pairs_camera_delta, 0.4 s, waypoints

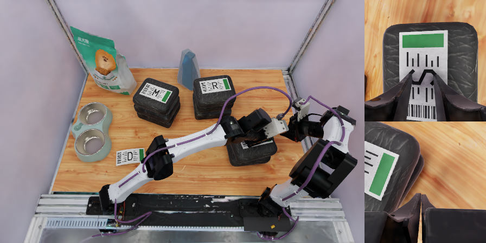R 420 43 919, -55 -14 83, 79 -42 45, 0. L 302 62 897, 69 8 72, 22 92 -32, 31. Camera 947, -1 -51 -86

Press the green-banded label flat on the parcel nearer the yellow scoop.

R: position x=+0 y=+0 z=+0 rotation rx=-0.2 ry=+0.1 rz=+0.1 | L: position x=-13 y=+22 z=+21 rotation rx=-0.1 ry=-2.6 rz=+2.4 grip=-1
